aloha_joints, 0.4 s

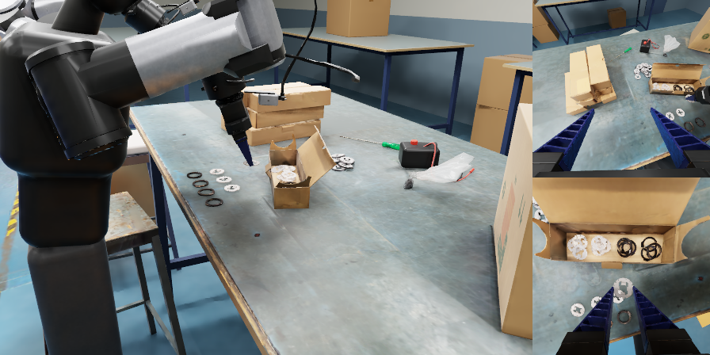R joints -115 -34 79 -105 -89 87 26, 348 9 80, 35 -10 -93, -29 -96 0, 36. L joints 66 78 100 -140 107 52 73, 340 323 258, 78 -21 -59, -26 -97 -1, 103. Camera -2 -926 439, 36 86 -38, 92 -39 -1
[1.154, 1.359, 1.746, -2.439, 1.863, 0.905, 1.281, 1.00, -2.008, -0.592, 1.384, -1.831, -1.551, 1.525, 0.445, 0.35]

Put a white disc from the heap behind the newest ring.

[1.154, 1.359, 1.746, -2.439, 1.863, 0.905, 1.281, 1.00, -1.950, -0.628, 1.473, -2.126, -1.410, 1.493, 0.693, 0.25]
